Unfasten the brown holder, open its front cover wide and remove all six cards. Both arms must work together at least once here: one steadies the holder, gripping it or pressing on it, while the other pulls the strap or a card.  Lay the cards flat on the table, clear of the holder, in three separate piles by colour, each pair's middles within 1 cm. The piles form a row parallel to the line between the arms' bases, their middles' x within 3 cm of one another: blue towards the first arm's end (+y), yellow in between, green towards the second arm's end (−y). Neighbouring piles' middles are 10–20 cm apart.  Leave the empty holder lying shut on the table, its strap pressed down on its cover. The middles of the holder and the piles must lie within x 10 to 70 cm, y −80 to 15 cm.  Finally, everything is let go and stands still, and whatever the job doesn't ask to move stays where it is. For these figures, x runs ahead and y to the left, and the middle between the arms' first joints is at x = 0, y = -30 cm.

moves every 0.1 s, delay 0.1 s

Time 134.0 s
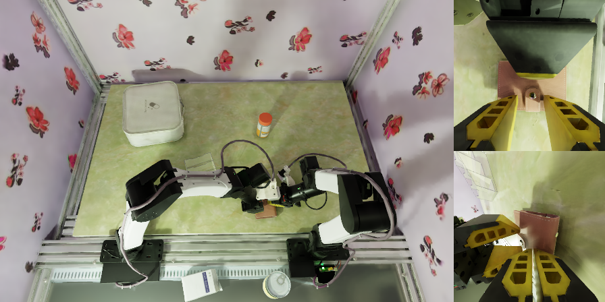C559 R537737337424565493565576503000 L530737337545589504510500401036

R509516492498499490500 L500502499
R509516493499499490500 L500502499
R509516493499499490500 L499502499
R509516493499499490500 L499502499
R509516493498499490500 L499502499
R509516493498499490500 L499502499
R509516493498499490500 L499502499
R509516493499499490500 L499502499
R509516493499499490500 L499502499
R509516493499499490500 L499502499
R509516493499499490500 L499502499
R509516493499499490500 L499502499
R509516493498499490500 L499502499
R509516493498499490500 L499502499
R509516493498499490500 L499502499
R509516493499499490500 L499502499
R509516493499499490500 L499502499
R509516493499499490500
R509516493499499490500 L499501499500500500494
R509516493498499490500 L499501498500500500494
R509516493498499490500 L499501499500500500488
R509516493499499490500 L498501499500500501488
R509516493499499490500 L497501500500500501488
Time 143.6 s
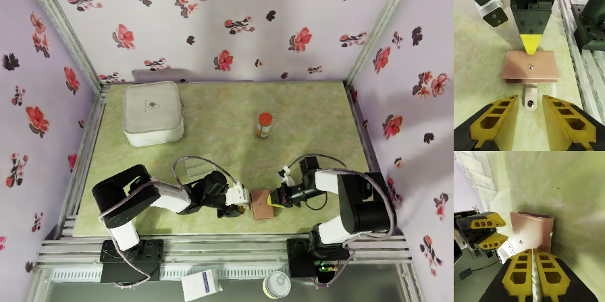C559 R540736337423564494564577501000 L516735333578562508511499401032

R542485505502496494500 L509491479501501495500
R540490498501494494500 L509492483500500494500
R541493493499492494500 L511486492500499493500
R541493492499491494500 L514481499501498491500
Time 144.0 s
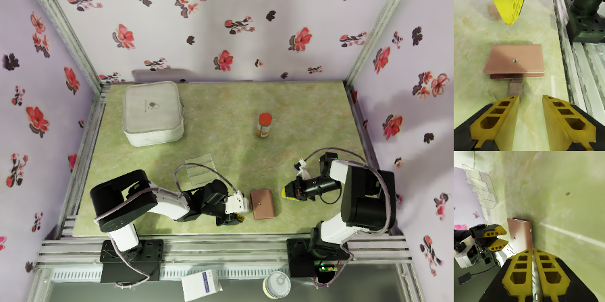C559 R553733342426567499567574502000 L514738326576565506508499400032

R541493493499490494500 L514479503501498490500
R529493491499490496500 L514479502501499490500
R523493490498490497500 L514479501501500490500
R520493489497491499500 L514480501501500490500
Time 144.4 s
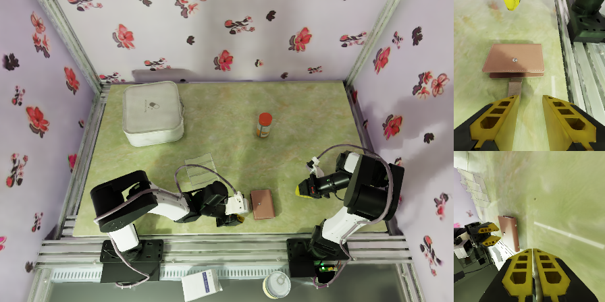C559 R563732344429571498570571505000 L515738326576565507510500400032

R520493492497493499500 L513481501501500491500
R518493493497493500500 L510484501501501493500
R514492492497493500500 L507489500500501495500
R512492492496494500500 L504493499500501497500
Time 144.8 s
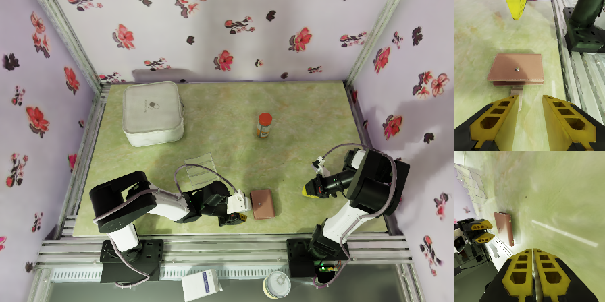C559 R569733344430571496571570508000 L517734327579560509511500401032

R510492492496495500500 L503497499
R510492492496495501500 L501499498
R510492492496496501500 L501500498
R509491492496496501500
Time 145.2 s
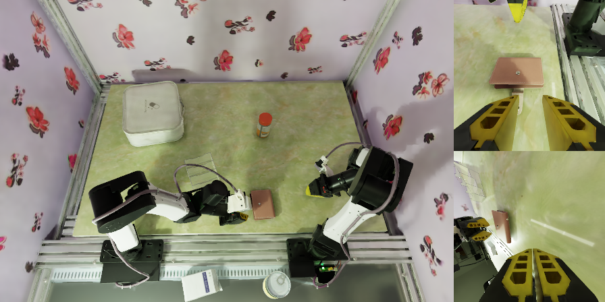C559 R573733344430572495571570509000 L518733327581559508510500401032

R505491492496496501500
R502491492496496501500
R501492492496496501500
R501492492495497501500
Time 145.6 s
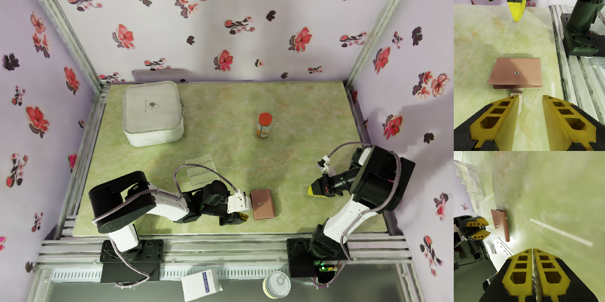C559 R574732344431572495571570510000 L518733327581558508510499400032

R501492493495497501500
R501492493495497501500
R500493493496498501500
R499495492496499502500
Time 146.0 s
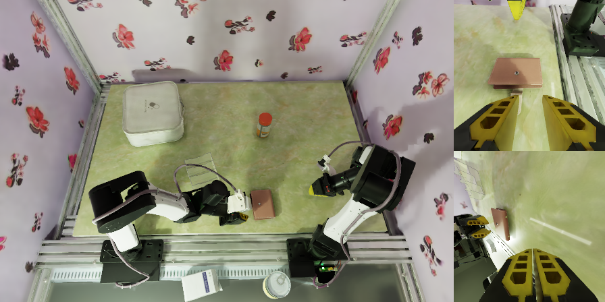C559 R575731344431572492571569511000 L518733327581558508510499400032

R498497494497499502500
R499498497
hold
hold
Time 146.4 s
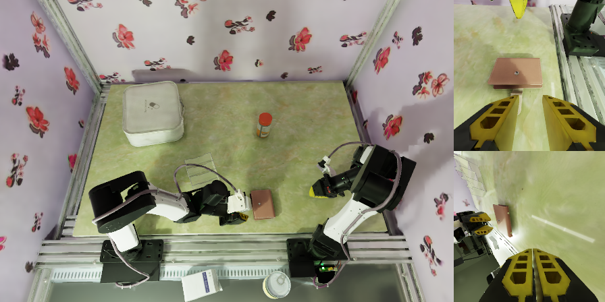C559 R574730342430570489570571509000 L518733327581558508510499400032

hold
hold
L502503500500500500467
L504506499500499500467
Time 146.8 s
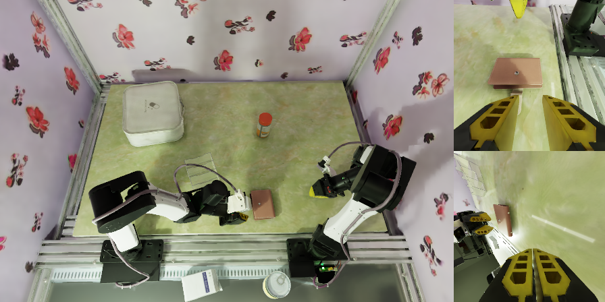C559 R574730342430570489570571509000 L518733327581558508510499400012

L506509499500498500488
L507513500
L508516503500497501500
L509515507501496500500
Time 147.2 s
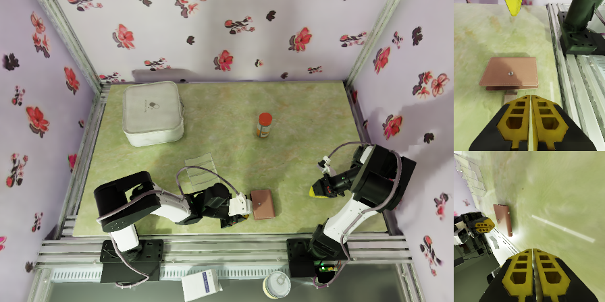C559 R574730342430570489570571509000 L519735324581559506508499400000

L511511508501496500500
L512508508501496499500
L509505507501496499500
L508504507501496500500
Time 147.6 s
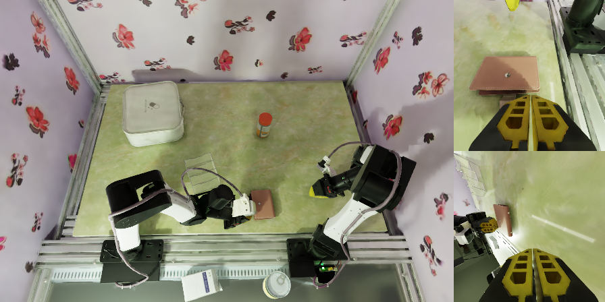C559 R574730342430570489570571509000 L522738325581558506508499400000

L507505507501496501500
L507505507500496501500
L506507507500496502500
L506509506500496502500
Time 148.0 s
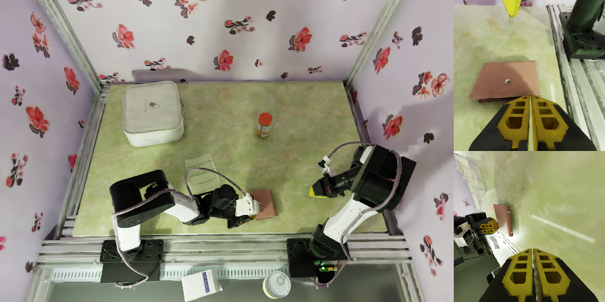C559 R574730342430570489570571509000 L526737325582557506508499400000

L505509506500496502500
L502509505500496503500
L499509506500496503500
L498509505500496503500
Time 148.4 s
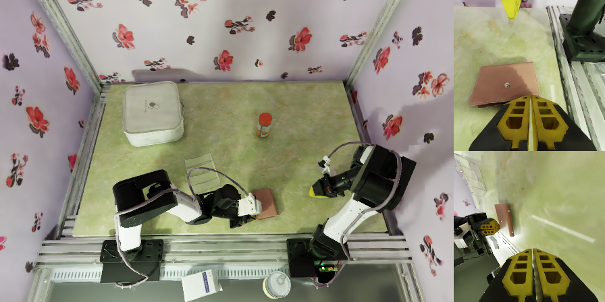C559 R574730342430570489570571509000 L527737325582556506507500400000

L498510505499496503500
L498510505499496503500
L497509505500496503500
L497508504500497503500
L496508503500497503500
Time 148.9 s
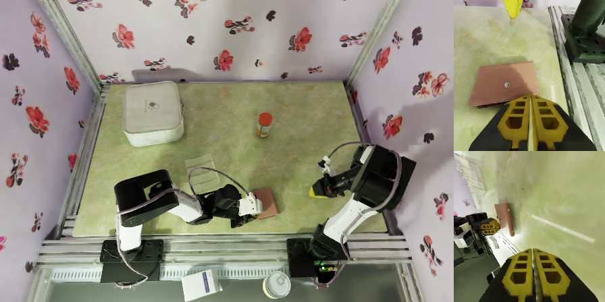C559 R574730342430570489570571509000 L528737326582557507509499400000

L496506502
L497505502
L497504500
L498503499
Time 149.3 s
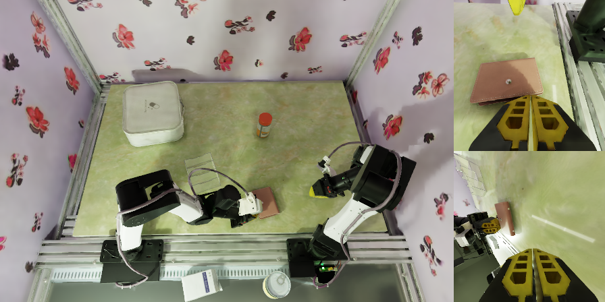C559 R574730342430570489570571509000 L527739327580559510512500401000

L499499498
L500497497
L500497498
L500497498
L500497498
L500497499
L500497498
L500497499
L500497498
L500497499
L500498499
L500498499
L500498499
